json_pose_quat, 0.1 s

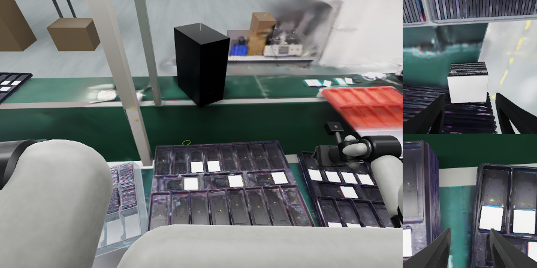R 491 -373 90, 52 1 -85, 1 -100 -1, 41. L 228 543 7, -3 9 -100, -96 -28 0, 53. Base. Camera 62 56 656, 69 -1 -73, 1 -100 2
{"right": {"position": [0.491, -0.373, 0.090], "rotation": [0.006, -0.963, -0.004, -0.271], "gripper": 0.041}, "left": {"position": [0.228, 0.543, 0.007], "rotation": [0.026, -0.799, 0.599, 0.038], "gripper": 0.053}, "base": [0.000, 0.000, 0.000]}

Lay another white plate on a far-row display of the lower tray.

{"right": {"rotation": [0.005, -0.963, -0.004, -0.271], "gripper": 0.042}, "left": {"position": [0.229, 0.544, 0.006], "rotation": [0.028, -0.800, 0.598, 0.037], "gripper": 0.059}}
